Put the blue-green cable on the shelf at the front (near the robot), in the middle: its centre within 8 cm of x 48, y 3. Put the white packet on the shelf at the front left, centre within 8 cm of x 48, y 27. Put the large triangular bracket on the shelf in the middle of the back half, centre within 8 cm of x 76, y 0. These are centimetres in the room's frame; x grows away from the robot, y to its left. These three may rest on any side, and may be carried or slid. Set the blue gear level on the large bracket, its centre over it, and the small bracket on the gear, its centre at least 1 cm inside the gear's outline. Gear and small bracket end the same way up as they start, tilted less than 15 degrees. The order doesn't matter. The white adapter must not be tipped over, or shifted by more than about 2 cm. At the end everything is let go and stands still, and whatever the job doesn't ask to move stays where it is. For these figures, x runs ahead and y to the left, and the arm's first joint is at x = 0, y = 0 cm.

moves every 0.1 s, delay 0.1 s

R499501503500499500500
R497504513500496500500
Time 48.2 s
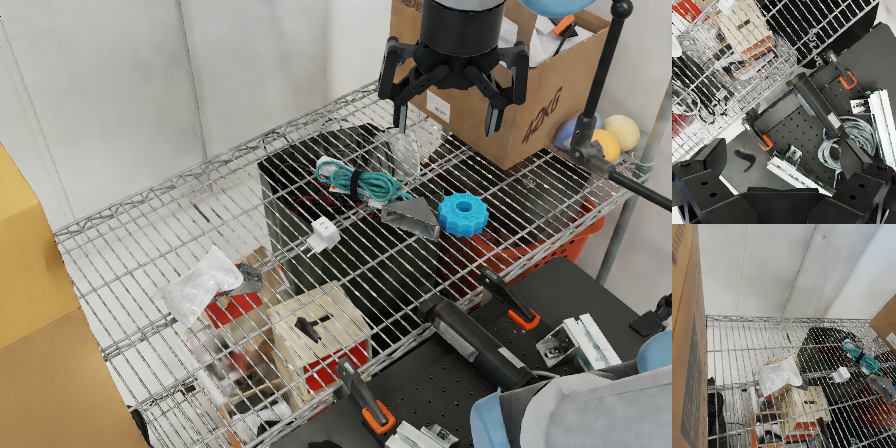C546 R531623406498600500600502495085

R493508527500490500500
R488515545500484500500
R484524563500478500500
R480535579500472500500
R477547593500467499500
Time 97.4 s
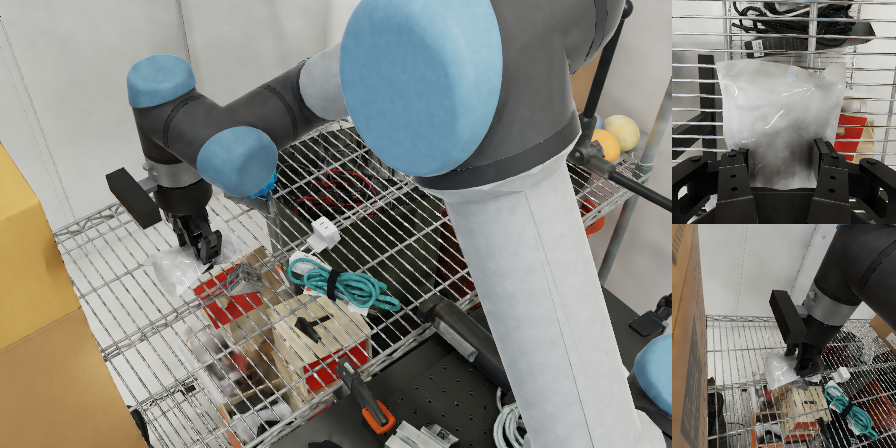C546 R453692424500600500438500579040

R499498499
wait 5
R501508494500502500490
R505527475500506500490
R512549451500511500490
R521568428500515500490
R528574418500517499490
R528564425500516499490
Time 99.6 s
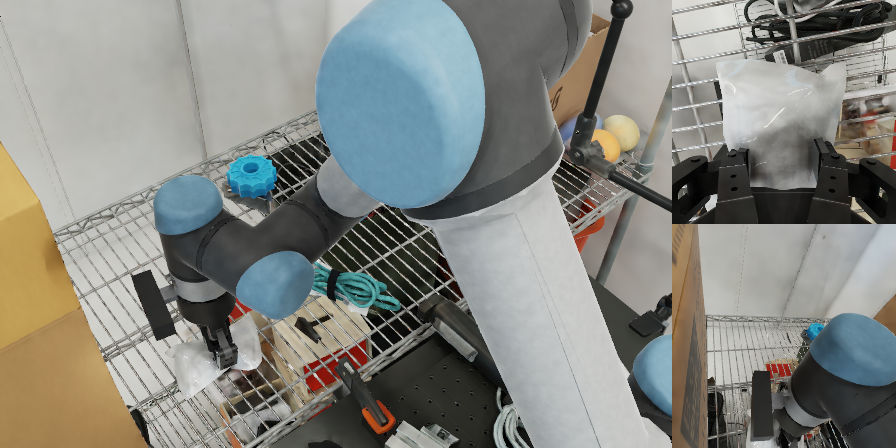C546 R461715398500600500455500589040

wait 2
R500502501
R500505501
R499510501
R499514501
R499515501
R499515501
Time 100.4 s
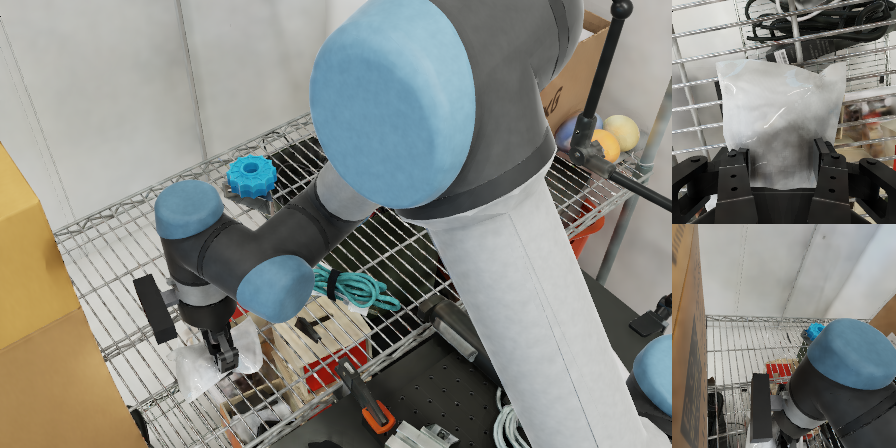C546 R461717398500600500455500589040

R499512501
R499509501
R499506501500500500540
R499503501500500500540
R500502501500500500540
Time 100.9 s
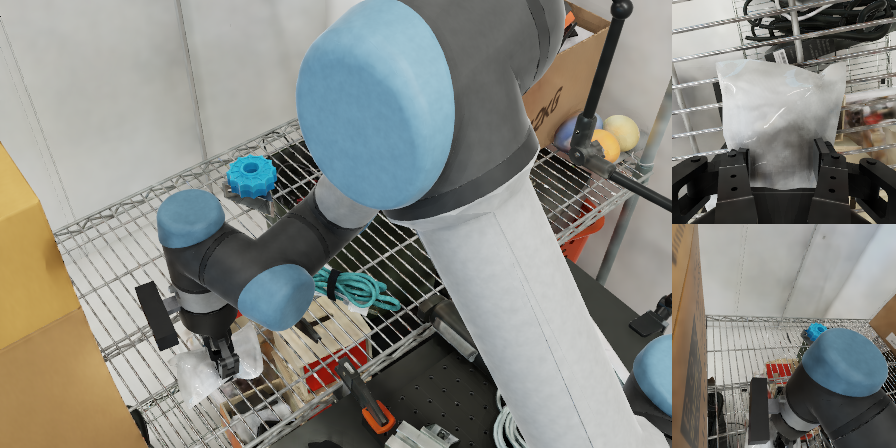C546 R461720398500600500455500589040

R500502500500500500540
R500502500500500500540
R500501500500500500528
R500501500500500500513
R500500500500500500505
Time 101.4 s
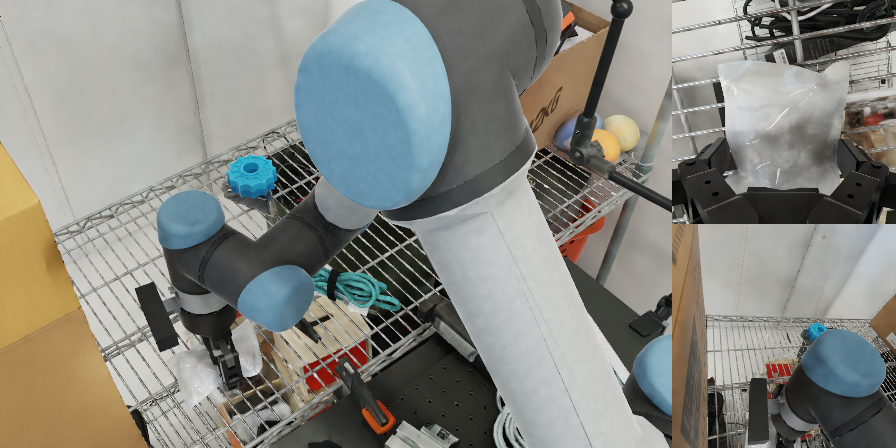C546 R461721398500600500455500589081

hold
hold
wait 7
R500495501
R500491501
R500480500
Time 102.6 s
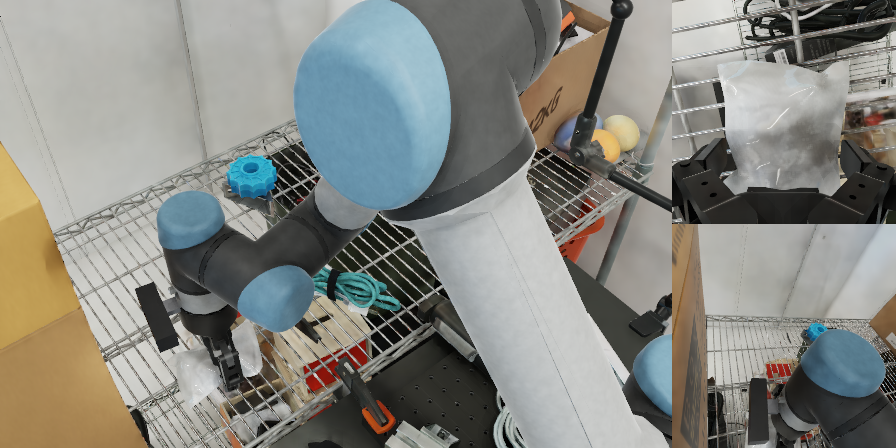C546 R461721398500600500455500589085

R500471500
R500462501500502500500
R500456502500504500500
R501455508500508500500
R502456514500512500500
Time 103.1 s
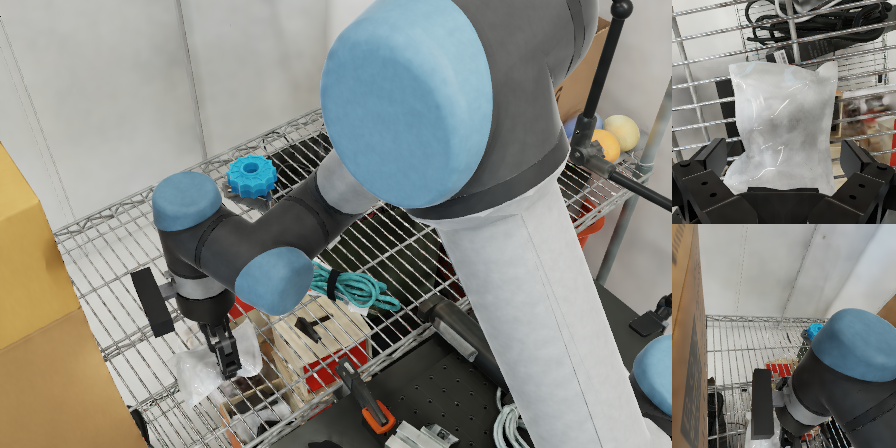C546 R461712398500600500456500590085

R502465516500512500500
R502474516500510500500
R502484512500507500500
R501490508500504500500
R501495505
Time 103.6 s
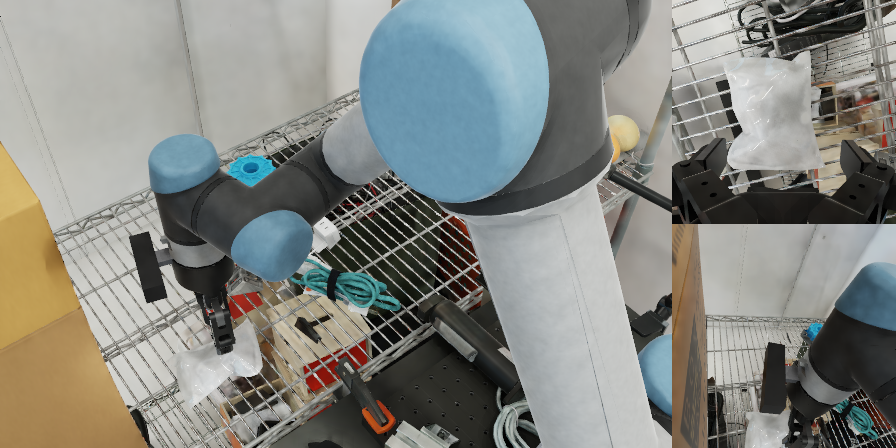C546 R461703402500600500465500594085

R500497503
R500498502
R500498502
R500499502
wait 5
R502509534500506500500
R512527600500517500500
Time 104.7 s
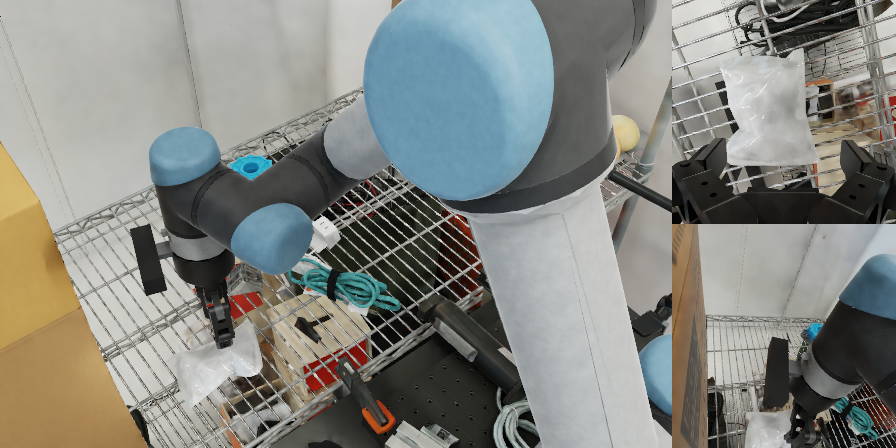C546 R461702403500600500467500594085

R512527598500516500500
R520535618500519500500
R518527587500514500500
R514520559500510500500
R509513534500506500500
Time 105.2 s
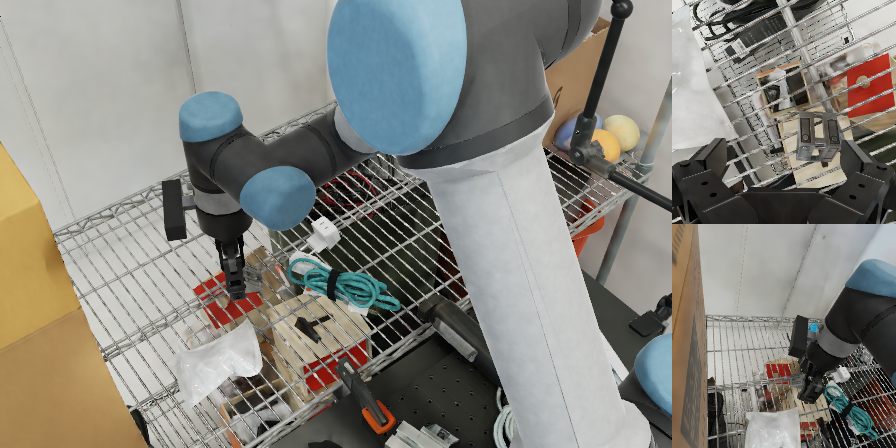C546 R465709431500600500482500598085

R505508517
R502505507
R501504503
R500503501
hold
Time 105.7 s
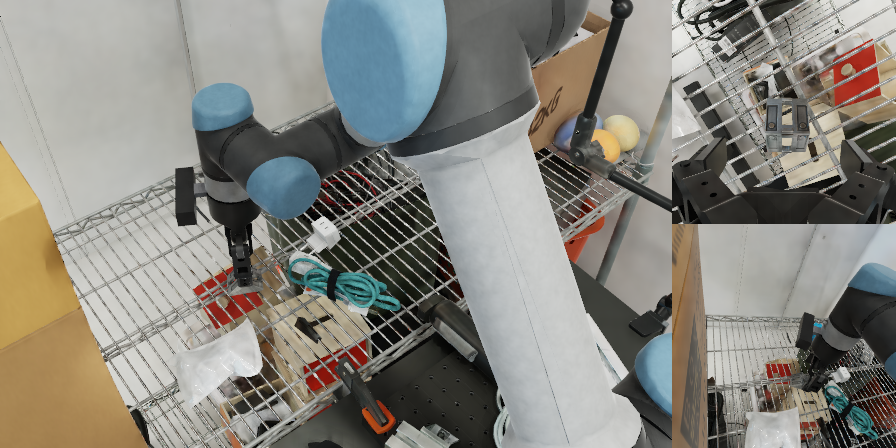C546 R467711437500600500486500599085

hold
hold
hold
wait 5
R499505500500499500477
R498511502500499500477
